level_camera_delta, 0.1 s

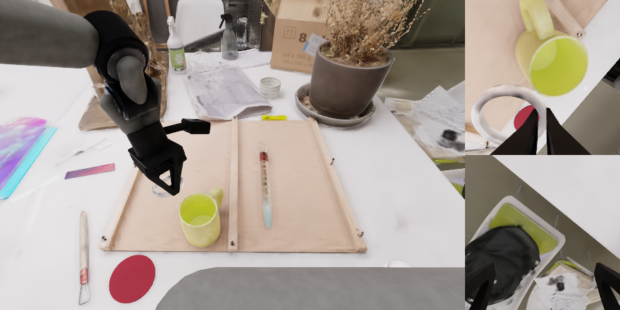R 582 194 310, 0 100 0, -64 0 77, 89. L -117 356 257, 22 94 -25, 62 -33 -71, 7. Base. Camera 503, -1 72 69, 100 1 0

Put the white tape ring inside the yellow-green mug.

R500500500500500500500 L521500489498494498493 B500500500
